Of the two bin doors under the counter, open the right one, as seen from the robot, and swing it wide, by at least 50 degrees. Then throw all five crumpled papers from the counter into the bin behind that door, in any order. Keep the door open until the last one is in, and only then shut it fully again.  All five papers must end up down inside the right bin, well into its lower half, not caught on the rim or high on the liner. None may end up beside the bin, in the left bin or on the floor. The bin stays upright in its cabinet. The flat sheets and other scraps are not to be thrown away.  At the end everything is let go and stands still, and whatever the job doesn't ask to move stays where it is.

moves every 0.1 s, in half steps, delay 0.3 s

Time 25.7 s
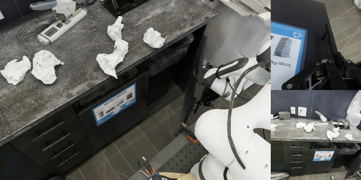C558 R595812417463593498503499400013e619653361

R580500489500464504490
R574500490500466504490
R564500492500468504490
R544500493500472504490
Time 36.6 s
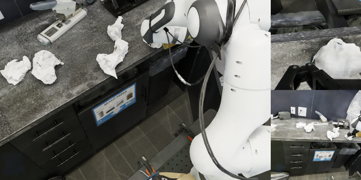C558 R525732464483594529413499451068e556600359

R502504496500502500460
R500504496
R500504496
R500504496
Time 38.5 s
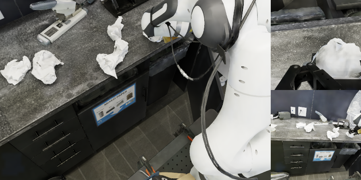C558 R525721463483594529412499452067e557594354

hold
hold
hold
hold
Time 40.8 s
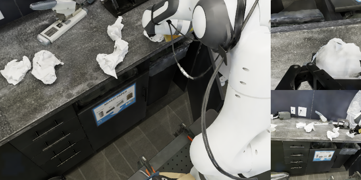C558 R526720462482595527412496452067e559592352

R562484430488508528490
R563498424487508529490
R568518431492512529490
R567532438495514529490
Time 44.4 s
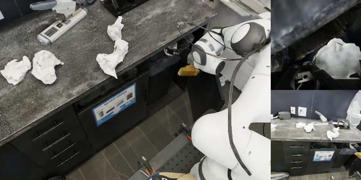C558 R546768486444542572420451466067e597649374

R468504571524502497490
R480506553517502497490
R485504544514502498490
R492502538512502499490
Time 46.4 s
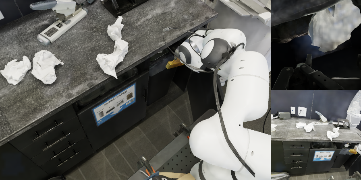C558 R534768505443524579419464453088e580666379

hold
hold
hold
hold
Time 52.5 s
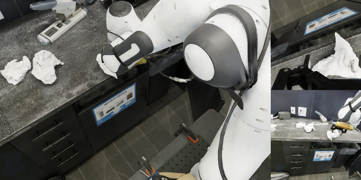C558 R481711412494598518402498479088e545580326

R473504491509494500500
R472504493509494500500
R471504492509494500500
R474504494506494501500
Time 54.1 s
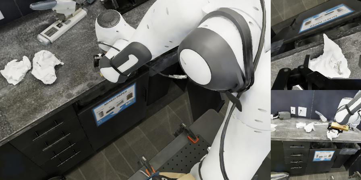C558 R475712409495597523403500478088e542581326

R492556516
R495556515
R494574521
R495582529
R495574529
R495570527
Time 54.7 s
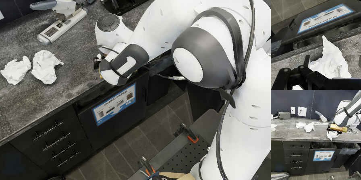C558 R474719410495597523403500478088e538583330

R496564525
R496542521
R499524515
R501508512
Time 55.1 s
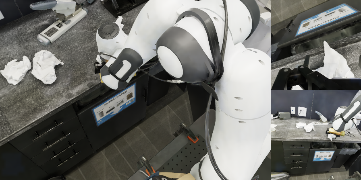C558 R473728412495597522403500478088e533588335

R502498510
R504496506502500501460
R504496504502500501460
R505498503500500500460
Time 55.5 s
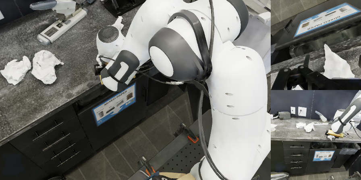C558 R473733414495597522403500477088e531591338

R504500500500500500460
R503500499500500500460
R501500498500500500460
R501500498500500500460
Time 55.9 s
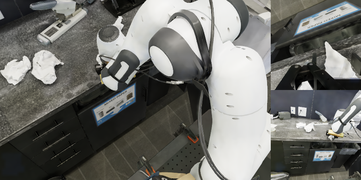C558 R473732415494597523403500478061e531591338

R501500498500500500464
R501500498500500500474
R501500498500500500481
R501500498500500500481
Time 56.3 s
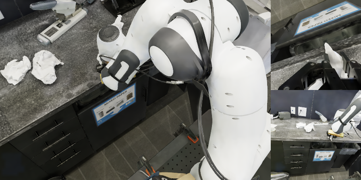C558 R473732415495597523403500478020e531591338

R501500498500500500481
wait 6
R499474497
R499448497
R501424498
R504408496
R510428489
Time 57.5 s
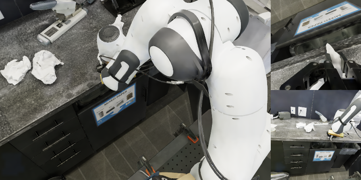C558 R472731415494597524403499478020e532590337

R510452485
R511478483495498497490
R510494485493498496490
R509498487493498496490
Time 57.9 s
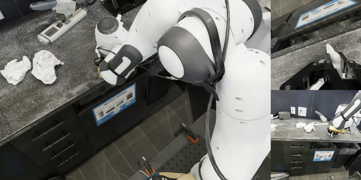C558 R472721416493596526402499479020e535586333

R505498489495498497490
R502494492
R499494493
R498494495
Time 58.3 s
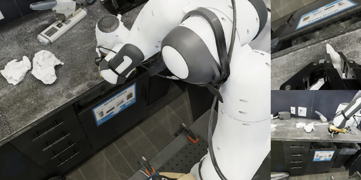C558 R473721415494597524402499478020e536585332

R499496497
hold
hold
R502502501
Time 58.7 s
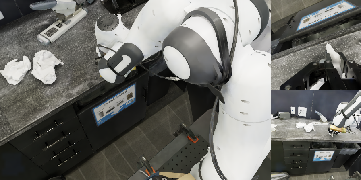C558 R473720414494597523403500477019e536585332

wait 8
R516496504496502503490
R533490506493504505490
R558484509487508509490
R576478509485510512490
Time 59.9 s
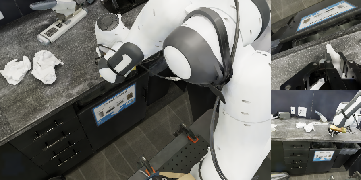C558 R473720414494597523402499478019e537584332

R589476509484510514490
R595476508483512516490
R597476504485512517490
R574482499487510512490
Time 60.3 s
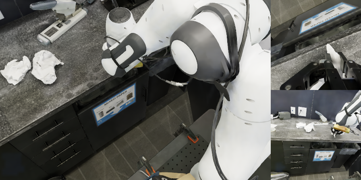C558 R482718417489598517402492483019e542583332

R572486500491510513490
R573490501492512516490
R582494506490514520490
R571494507493512514490
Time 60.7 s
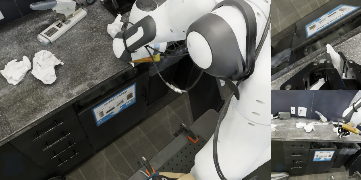C558 R496715419482598511402483491019e549581331

R573496510495512515490
R573498510497514519490
R581500512498516521490
R567500509498514517490
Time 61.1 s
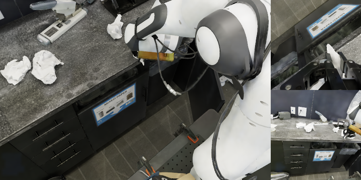C558 R507715421475596509403475498019e553579330

R571504514498514517490
R571506515502516519490
R580508518503520521490
R569508515503516517490
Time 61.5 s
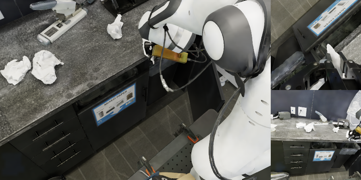C558 R518716423467594511406467505018e556579330

R571514518503516517490
R571522523504516518490
R580528527506518519490
R568530525504514513490
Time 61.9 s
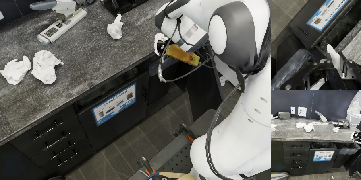C558 R530716426459590516411457514018e560579332

R570540531507514513490
R568546539509514513490
R573554546512514515490
R564548541510510512490
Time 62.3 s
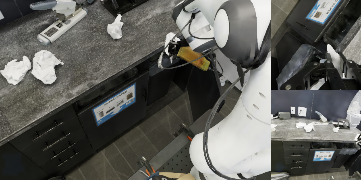C558 R540719427453585523416449519018e563580334

R562558545512508508490
R558566549512508506490
R558578554514506507490
R549568545511504505490
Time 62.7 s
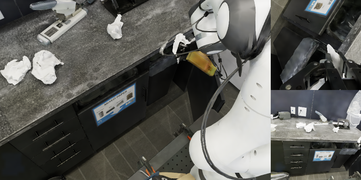C558 R549724431450580531421442521018e566583340

R545580548513502502490
R542586550513500500490
R538596553517498497490
R533584546514498498490
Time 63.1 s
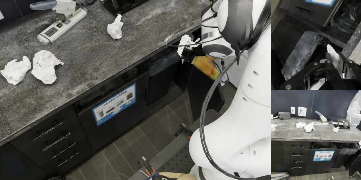C558 R555732436448576538423438519017e569589348

R528592546515496496490
R525598548515494496490e505582574
R523606552519492494490e503592578
R521592542514494494490
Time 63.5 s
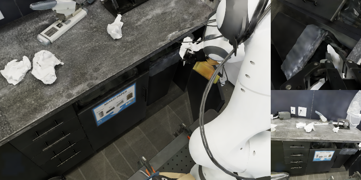C558 R558742441447573543423437513017e572596357

R519598543513492491490
R512600547516490490490
R511606555519488489490
R511594546515490492490
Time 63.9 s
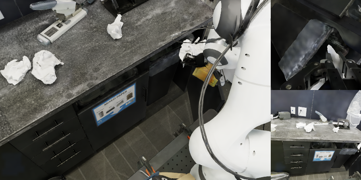C558 R560752446447570548422437505017e574606364

R506596550516490490490
R502596557518488487490
R500596563521486486490
R485588571521484481490
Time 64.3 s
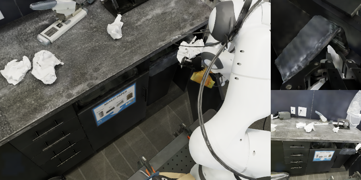C558 R559763452446566552421439495016e575616371

R472580578522482480490
R471566571517484479490
R459552571515488483490
R455542571516490486490
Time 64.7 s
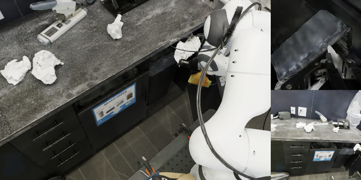C558 R557771461446563556418445483016e574626375

R451538574516492486490
R462538557513494487490
R457540554512498490490
R451540556512500495490
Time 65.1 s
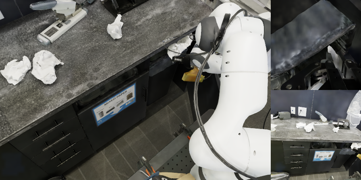C558 R549773472445559559418450473015e570634378

R444540561514500498490
R455540549510500498490
R450540551511502501490
R451538549512502504490
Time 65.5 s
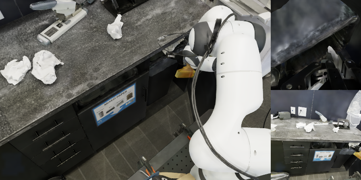C558 R540773480444553563418452468014e567640380

R448536550513502505490
R452536543512502504490
R467536530508500502490
R472534524506500501490
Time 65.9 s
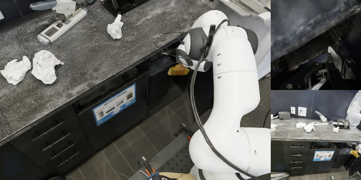C558 R532774488443547567420451466013e565647381

R476532521506500501490
R477530520505500503490
R477530515
R477530511503500499490
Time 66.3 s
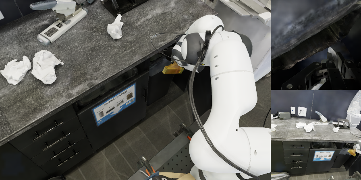C558 R528774492442542570421450465013e563652381

R478530509503500499490
R476530508503500499490
R478530509503498499490
R482532504
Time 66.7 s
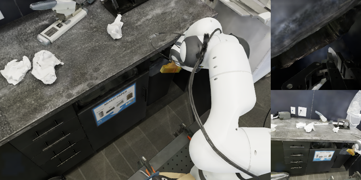C558 R525774495442539572422449465012e563655381

R488532501
R490530497
R491530495499498497540
R492528494499498497540
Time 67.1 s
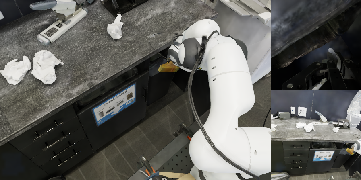C558 R523775496442538572422448464011e562657381

R492526494499498497540
R496520496499498497540
R500510500501500498540
R504502502501500498540
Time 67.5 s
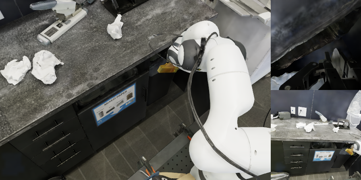C558 R522777496442538572422448464031e562659381

R504498502500500500539
R504496500500500500530
R503496499500500500520
R501498498500500500511
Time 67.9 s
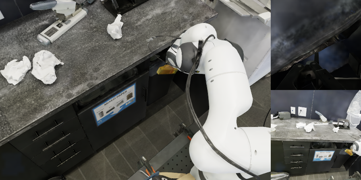C558 R522779496442538572422449464068e561661380

hold
hold
hold
hold
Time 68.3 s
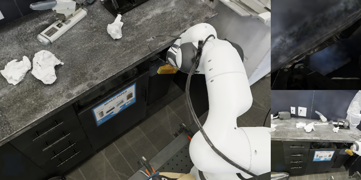C558 R522778496442538572422449464088e561661380

hold
hold
hold
hold
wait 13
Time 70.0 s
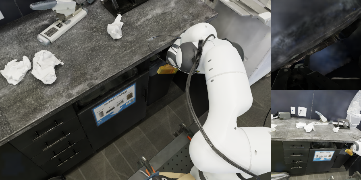C558 R522778496442538572422449464088e561661380

R510498485496496500500
R519498471494490499500
R528494458490486497500
R534492450487482498500
R539488441485480499500
R541486433482478500500
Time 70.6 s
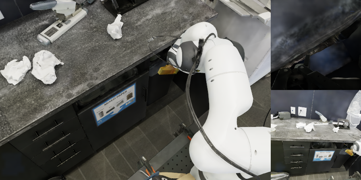C558 R524779493441540570422450462088e561658381

R543480423479476498500
R546474413475474496500
R547470407474472494500
R532472427479480496500
